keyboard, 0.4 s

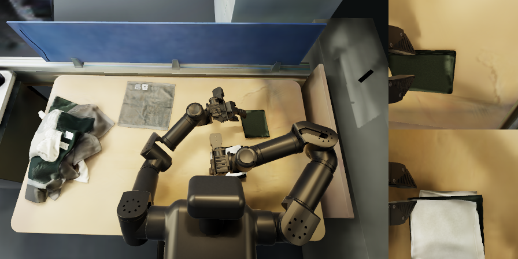R 108 1069 194, 0 100 0, 99 0 10, 21. L 245 1094 488, 58 81 9, 80 -59 12, 34. Camera 1200, 0 93 36, 100 0 0

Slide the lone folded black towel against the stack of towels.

R> x1 L> d4 f1 s1 x1
